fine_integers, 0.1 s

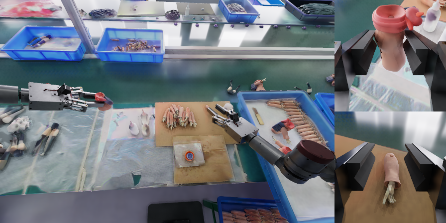R 547 -149 32, 87 34 -37, 37 -93 0, 34. L 549 358 109, 35 -72 -60, -90 -44 0, 32. Camera 205 115 563, 53 -6 -85, -5 -100 4
54713,-14879,3249,-23955,-4584,-16330,3414,54931,35754,10898,20827,-12879,10417,3170

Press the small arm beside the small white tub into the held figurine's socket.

54962,-14968,2065,-23987,-4541,-16213,3356,54942,35763,10911,20826,-12876,10420,0
